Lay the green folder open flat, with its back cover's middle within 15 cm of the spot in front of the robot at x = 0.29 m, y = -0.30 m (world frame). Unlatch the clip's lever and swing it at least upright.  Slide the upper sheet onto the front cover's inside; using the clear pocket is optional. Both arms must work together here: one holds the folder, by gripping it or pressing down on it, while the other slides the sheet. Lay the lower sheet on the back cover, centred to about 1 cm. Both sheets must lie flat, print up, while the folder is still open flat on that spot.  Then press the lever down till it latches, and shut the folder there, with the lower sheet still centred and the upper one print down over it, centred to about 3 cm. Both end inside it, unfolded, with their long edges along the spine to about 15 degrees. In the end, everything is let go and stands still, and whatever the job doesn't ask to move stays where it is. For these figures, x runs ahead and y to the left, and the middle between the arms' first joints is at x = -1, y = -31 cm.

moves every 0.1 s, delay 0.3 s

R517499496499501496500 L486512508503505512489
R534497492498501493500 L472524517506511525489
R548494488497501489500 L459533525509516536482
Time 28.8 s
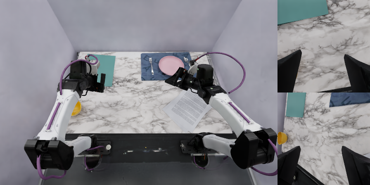C561 R543661362443548567574565516082 L436662357512574566598502480082

R554486486499500488500 L450532534512518542489
R550480483500497488500 L445526540516519545483
R548482480500495488500 L444520544518520546489
R547486479498494487500 L445517546520521547482
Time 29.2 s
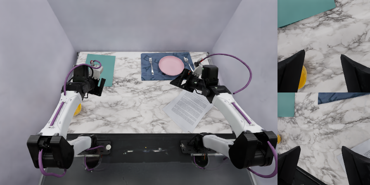C561 R554664361451555567579561508082 L431672358506576564593520469065

R546488478497494487500 L445513548521521547489
R546488479497494487500 L446510548522522548483
R546491480496494488500 L446506549523522548489
R546494480495494488500 L452501547523521546485
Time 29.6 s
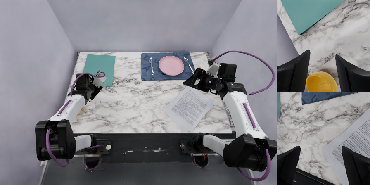C561 R571660358460562567586551503082 L417688365491571570570554453045

R545493480496494489500 L458496546523520543492
R545491481496494489500 L473491539522516531494
R545490482497494489500 L484488531520511521500
R545490483497494488500 L493479523518507512500
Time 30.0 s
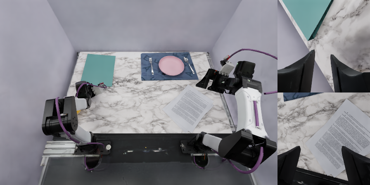C561 R589658353470570565592539499082 L402703372481561577534578447027

R546491483497494488500 L496478516514504507500
R530492487498494491500 L497478511511502505500
R515494492499494494500 L496482508508501503500
R501496495499495497500 L496487506506501502500
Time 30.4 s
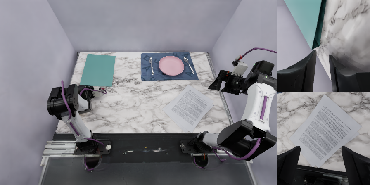C561 R605656349479576561596529497082 L397707379480549585513587452024

R498495497500496499500 L497490504505501501500
R499494499500497499500 L497492504504500501500
R499494500 L498495502
R499494501 L499498501
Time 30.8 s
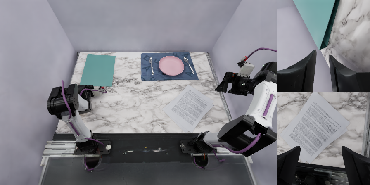C561 R611656346482578559597524499082 L397703380480544587510590457024

R499497500
hold
hold
hold
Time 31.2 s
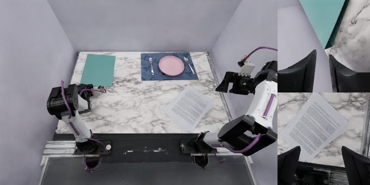C561 R612655346481578559597522501082 L397701381480541589509591460024

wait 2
L500506506
L500511513
L500510518
L499501524
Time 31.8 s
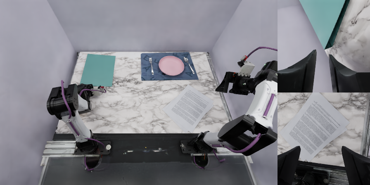C561 R611655346481579559597523501082 L397702381480541589509591460024

L500491522504500501500
L501492520503500501500
L502495517
L502496517
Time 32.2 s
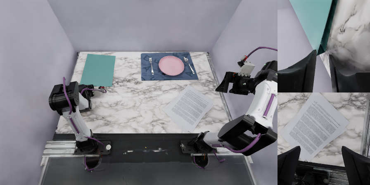C561 R611655346481579559597522501082 L396707384480544588510590457024

L503497516
L503498515
L503499515
L503500513
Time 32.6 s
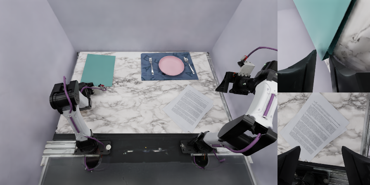C561 R611655346481579559597522501082 L395706387480542589509591459024

L503500511
L504499508
L504499507
L504498507
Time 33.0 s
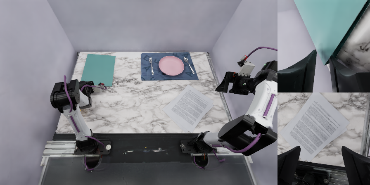C561 R611655346481579559597523501082 L395706390480541589509591460024

L503498507500499500493
L503498506500499499493
L502498504501500499495
L500496502
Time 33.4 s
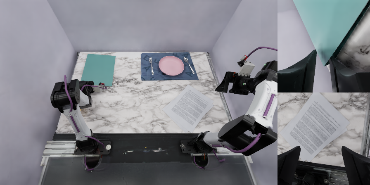C561 R611655346481578559597523502082 L395706391480542588509591459023

L499495502
L499495502
L499496502502499500482
L499497502502500500482
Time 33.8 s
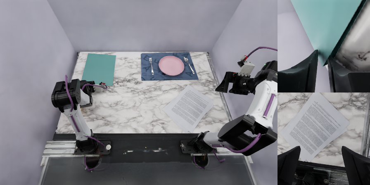C561 R611655346481578559597523502082 L396707391480543588509590458017

L499499501501500500488
L501508495497500499493
L502509495497500499493
L502509495497500499493
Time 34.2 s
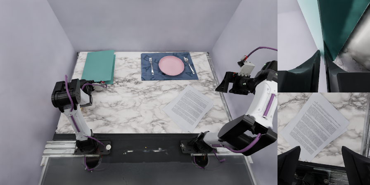C561 R611655346481578559597523502082 L396704393479539590509592462008

L501509495497500500493
L501508495497500500493
L501508495
L501508495497500500493
L501508495
L501508495
L501508495
L501507495
L501507495
L501507496
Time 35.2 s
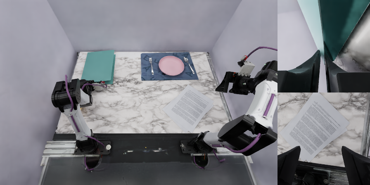C561 R611655346481578559597523502082 L396704393479539590509592462008

L501506496
L501506497
L501506497
L500506497
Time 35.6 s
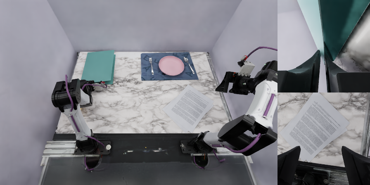C561 R611655346481578559597523502082 L396704393479539590509592462008

L500506497
L500505497
L500505498
L500505498
L500505498
L500504498
L500504499
L501503499
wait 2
L507500491
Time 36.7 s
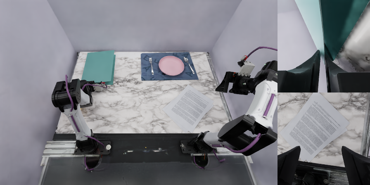C561 R611655346481578559597523502082 L396705392479541589509591460008

L514500483
L521499476500499499492
L524497474
L527497472501498497492
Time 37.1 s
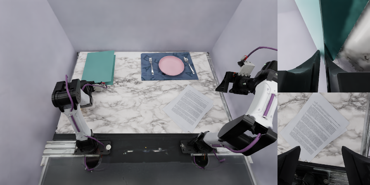C561 R611655346481578559597523502082 L396705391478540589508591460008

L529496471502497496492
L531496468502497496492
L531496467503496495492
L523496477503497495492
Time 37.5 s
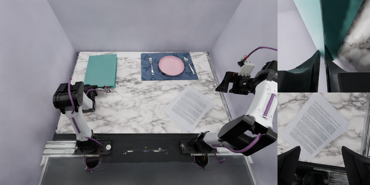C561 R611655346481578559597523502082 L403705382476541588505591459009

L522496477504497495492
L523496475504496495492
L521496478504497495492
L523495476504497495492
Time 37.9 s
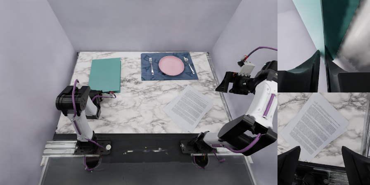C561 R611655346481578559597523502082 L412705373475542587505591458009

L524495475504496494492
L520495479504497494492
L523496477504497494492
L523495476504496494492
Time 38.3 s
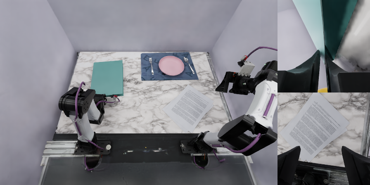C561 R611655346481578559597523502082 L418705364473542587505591458009

L520496480504497493492
L522495478505497493492
L523496476505497493492
L520495480505496493492
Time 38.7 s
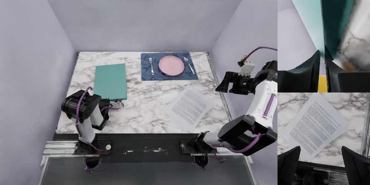C561 R611655346481578559597523502082 L425706356472542586504590457009

L522494477506497492492
L523494477506496491492
L524494474506497491492
L524494475506497491492
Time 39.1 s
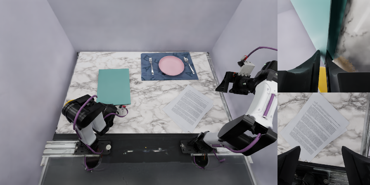C561 R611655346481578559597523502082 L432706347472543586502590456008

L520494478506496490492
L520493480507495490492
L522493482507497488492
L523493482506498489492
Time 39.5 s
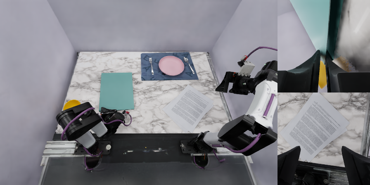C561 R611655346481578559597523502082 L438706338473543586499589455008

L522493481505499488492
L523493480505500488492
L524494479505502487493
L525495477505503486493
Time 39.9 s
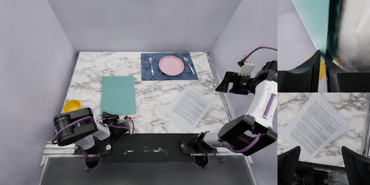C561 R611655346481578559597523502082 L441706330474541587497590456008

L533496478504507486493
L540497478503510485493
L550498484502509485493
L557499489501507486493
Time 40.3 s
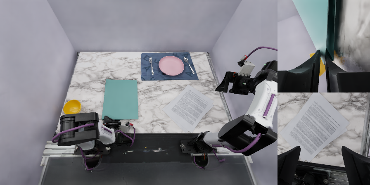C561 R611655346481578559597523502082 L446705323481541589493590458008

L550500495500503486493
L550501496500501486494
L549501497500501487494
L552501496500501487494
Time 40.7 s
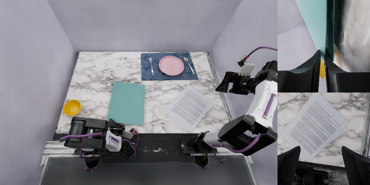C561 R611655346481578559597523502082 L455704318491539592489591460007

L549500497500501487494
L544499497500501487494
L540499497500501488494
L535499497500501488494
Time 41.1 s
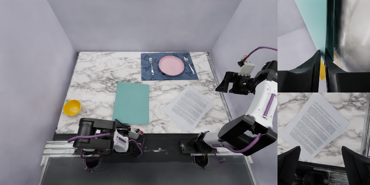C561 R611655346481578559597523502082 L463704318492539592490591460007

L533499497500501488494
L531499497500501488494
L533499497500501488494
L534499497500501488494
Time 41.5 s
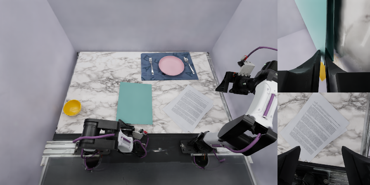C561 R611655346481578559597523502082 L468704318492539592491591460007

L534499497500501488494
L531499497499501488494
L528499498499501488494
L526499498499501488494
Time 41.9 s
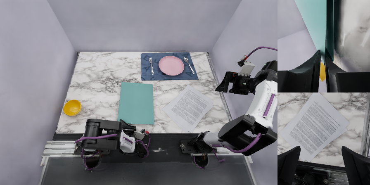C561 R611655346481578559597523502082 L471704317492539592491591461007

L525499498499501488494
L525499498499501488494
L525499498499501488494
L524499498500501489494
L519500498500500489494
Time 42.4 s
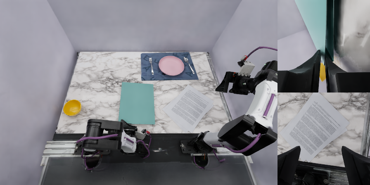C561 R611655346481578559597523502082 L472704317492539592491591461007

L513501498500500491494
L508501499500500493494
L504501500500500495494
L503501500500500496494
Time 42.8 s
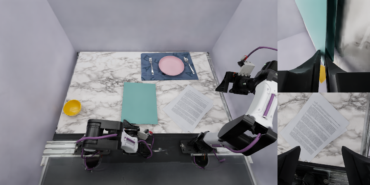C561 R611655346481578559597523502082 L476704317494539592494592460007

hold
hold
L498500500
L497500500
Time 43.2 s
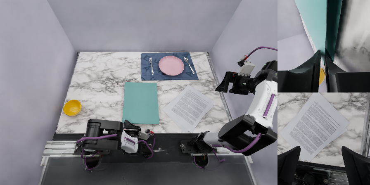C561 R611655346481578559597523502082 L478704317496539592498592461007

L497500500
L496500500
L496501500
L496501500
